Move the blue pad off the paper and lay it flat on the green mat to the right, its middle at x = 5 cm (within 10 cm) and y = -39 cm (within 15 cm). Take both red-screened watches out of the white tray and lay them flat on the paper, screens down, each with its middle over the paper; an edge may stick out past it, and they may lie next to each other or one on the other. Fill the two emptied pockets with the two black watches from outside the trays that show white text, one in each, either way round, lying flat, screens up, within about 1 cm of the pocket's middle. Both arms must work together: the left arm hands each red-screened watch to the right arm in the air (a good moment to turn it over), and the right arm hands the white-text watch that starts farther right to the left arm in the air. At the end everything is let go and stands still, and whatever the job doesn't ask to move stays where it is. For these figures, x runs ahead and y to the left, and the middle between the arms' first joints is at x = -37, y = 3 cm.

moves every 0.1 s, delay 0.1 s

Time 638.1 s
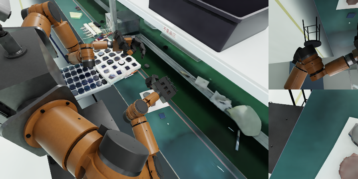C553 R530677394441571539419444480050e521667270 L501630418536519409568561540076e382667454

R459489521515495526500e495503495
R461486517514496527500e494503497
R463482514513496528500e494503496
R467480511512496529500e495503497
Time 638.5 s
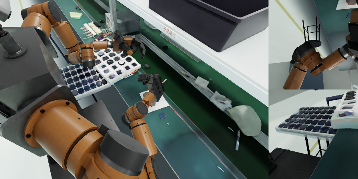C553 R511670403416529546451423458050e518669268 L501630418536519409568561540076e382667454

R472477508512497531500e495503496
R477476505511497531500e494503496
R481476503510497530500e494502496
R486477501508498530500e495502496
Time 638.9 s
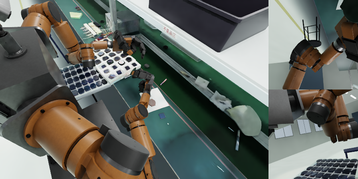C553 R499659406412476542494419442050e516670266 L501630418536519409568561540076e382667454

R491478499507498530500e495502496
R496479498507498530500e495502496
R499482497506498529500e495502496
R502484496505498528500e495502496
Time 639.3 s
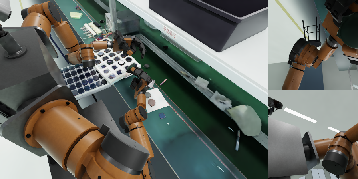C553 R496649405434433534533433434050e514671264 L501630418536519409568561540076e382667454

R505486496504499526500e495502497
R506489496504499524500e496501497
R507492496504498523500e496501497
R507494497503498520500e496501498
